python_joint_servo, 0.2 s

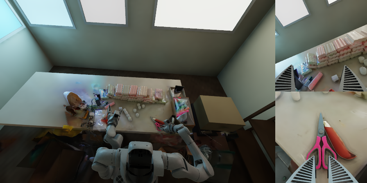R joints -72 -56 11 -133 30 -68 31, 412 -256 49, 38 33 -86, 66 -75 0, 31. L joints 67 0 25 -167 100 70 -70, 456 250 339, 92 9 -38, -8 -91 -41, 119. Camera -114 29 1327, 63 1 -78, 6 -100 3
right.servo_j([-1.254, -0.978, 0.192, -2.314, 0.527, -1.193, 0.542])
right.gripper.move(0.031)
left.servo_j([1.175, 0.006, 0.433, -2.914, 1.745, 1.227, -1.214])
left.gripper.move(0.119)

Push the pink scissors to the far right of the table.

right.servo_j([-1.239, -0.978, 0.149, -2.286, 0.515, -1.160, 0.532])
right.gripper.move(0.030)
